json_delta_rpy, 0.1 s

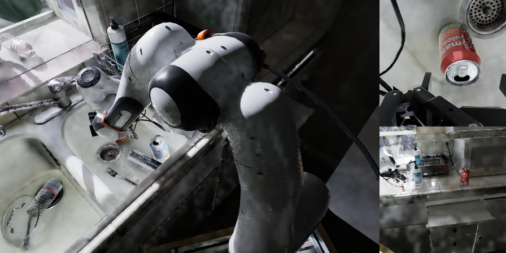R 569 376 -50, 35 2 -94, -8 100 -1, 87. Camera -131 215 709, 62 -13 -77, -22 -98 -1

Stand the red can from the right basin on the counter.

{"arm": {"position": {"x": 0.7, "y": 0.0, "z": -1.9}}}
